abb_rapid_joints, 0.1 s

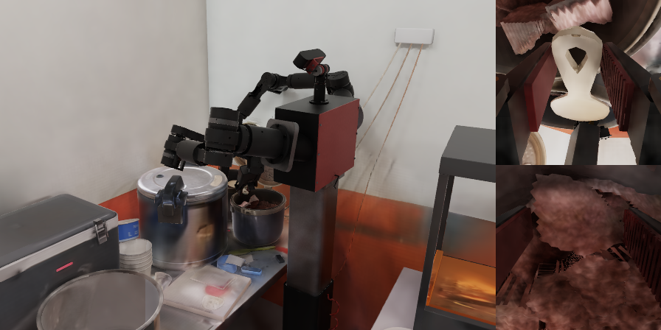R joints -9 66 129 49 -38 29 -17, 593 -256 101, 15 0 -99, 67 -73 10, 62. L joints 3 91 11 -100 -32 70 67, 345 -117 232, 49 -41 -77, 55 83 -9, 32. Camera -763 1386 1045, 55 -76 -34, -81 -59 0
T_ROB_R: MoveAbsJ [-9.1,66.3,128.9,49.0,-38.0,28.8,-16.9], vmax, fine, tool0;
T_ROB_R: g_MoveTo 61.9;
T_ROB_L: MoveAbsJ [2.8,90.6,11.3,-99.8,-32.1,70.4,67.1], vmax, fine, tool0;
T_ROB_L: g_MoveTo 32.3;

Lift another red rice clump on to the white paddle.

T_ROB_R: MoveAbsJ [-10.0,66.4,130.0,47.3,-37.5,30.4,-18.2], vmax, fine, tool0;
T_ROB_R: g_MoveTo 63.0;
T_ROB_L: g_MoveTo 0.0;
